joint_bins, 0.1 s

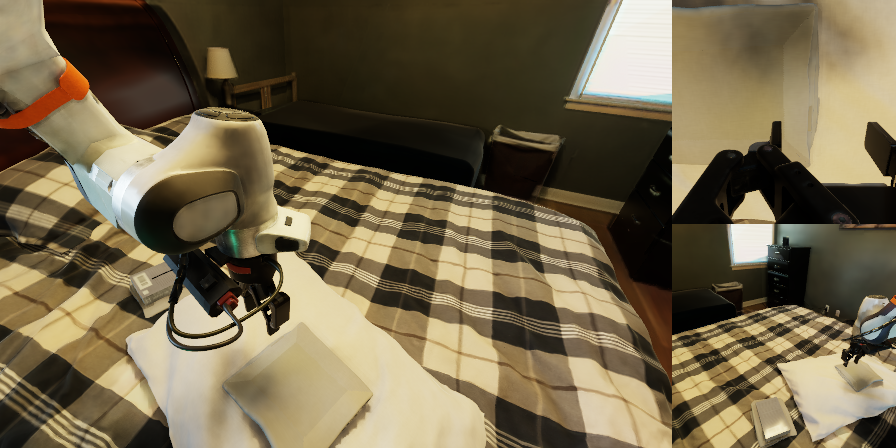R joints -36 10 20 -146 -7 157 6, 448 -122 172, 2 0 -100, 29 96 1, 64. Camera 176 -396 605, 75 38 -54, 47 -88 4

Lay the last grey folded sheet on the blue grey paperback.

128 128 128 128 128 128 128 186
